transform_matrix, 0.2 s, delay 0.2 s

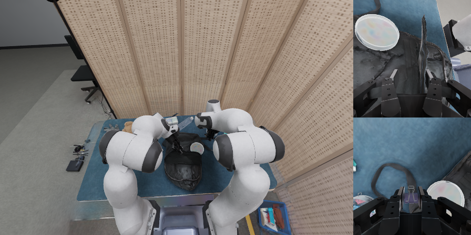R 462 -236 153, -21 -7 -97, -66 75 9, 22. L 373 -1 137, -38 -54 -75, -91 5 42, 44. Camera -114 -11 1091, 64 3 -77, 1 -100 -3
right matrix: -0.722 -0.658 -0.214 0.462 -0.659 0.748 -0.074 -0.236 0.209 0.087 -0.974 0.153; gripper: 0.022
left matrix: 0.191 -0.906 -0.377 0.373 -0.841 0.047 -0.538 -0.001 0.506 0.420 -0.754 0.137; gripper: 0.044

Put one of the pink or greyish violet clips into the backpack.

right matrix: -0.589 -0.791 -0.166 0.405 -0.796 0.603 -0.054 -0.217 0.143 0.100 -0.985 0.166; gripper: 0.000
left matrix: 0.192 -0.906 -0.378 0.373 -0.841 0.046 -0.539 -0.001 0.505 0.421 -0.753 0.137
